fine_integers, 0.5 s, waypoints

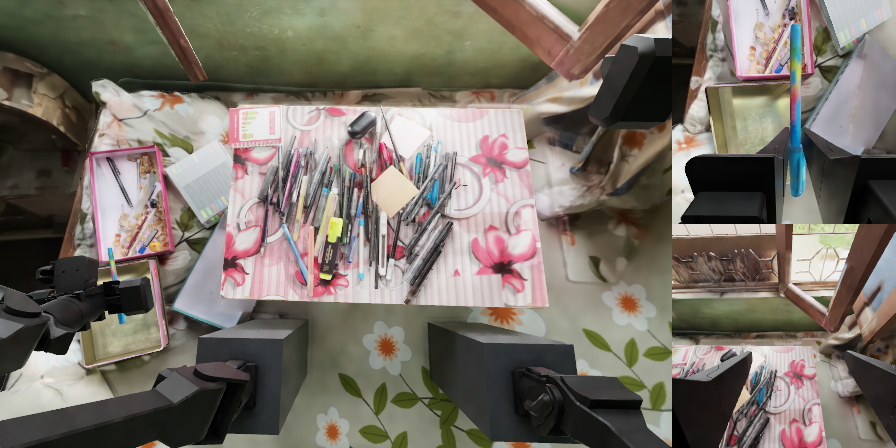R 353 -229 372, 76 1 -65, -1 -100 -2, 86. L 140 507 22, 27 17 -95, 16 -98 -13, 9. Camera 147 60 634, 21 3 -98, 1 -100 -3
35270,-22888,37219,-28394,200,-13089,8600,14039,50709,2207,-29460,-2068,-4312,862

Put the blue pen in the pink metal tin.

35272,-22893,37228,-28394,200,-13089,8600,4408,53957,1305,-28266,-2414,-3995,0
